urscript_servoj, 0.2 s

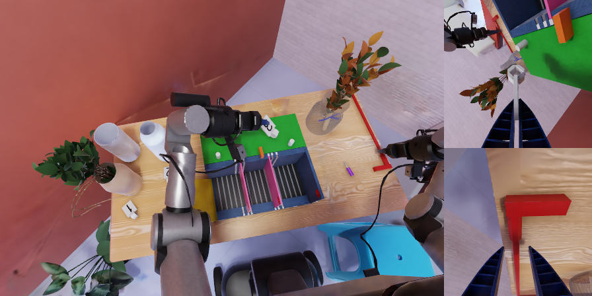R joints -32 -29 -53 -52 -14 75 41, 394 -547 32, 30 0 -95, 3 100 0, 37. L joints -56 21 -5 -67 77 82 -88, 499 -28 289, 10 -83 -55, 43 53 -73, 5. Camera 199 138 895, 37 -2 -93, -19 -98 -5
servoj([-0.5642, -0.4977, -0.9319, -0.9093, -0.2473, 1.3083, 0.7079]) # right
rq_move(163) # right
servoj([-0.9697, 0.3611, -0.0925, -1.1659, 1.3364, 1.4340, -1.5426]) # left
rq_move(243) # left

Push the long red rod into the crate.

servoj([-0.5695, -0.5027, -0.9337, -0.8553, -0.2500, 1.2596, 0.6946]) # right
rq_move(164) # right
rq_move(255) # left
